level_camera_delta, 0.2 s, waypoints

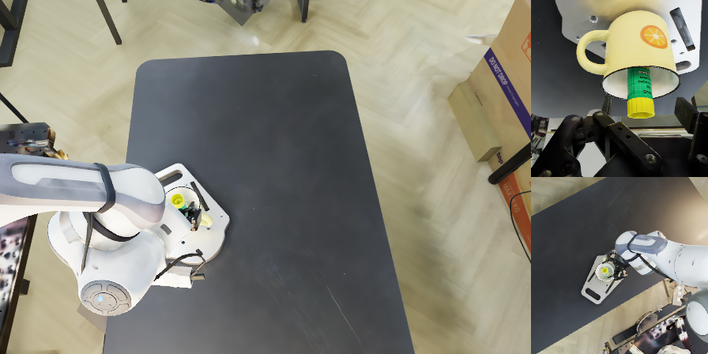R -203 772 329, 6 70 71, -100 0 8, 70. Camera 907, 0 89 46, 100 0 0

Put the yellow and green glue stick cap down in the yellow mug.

R495486490500500500501
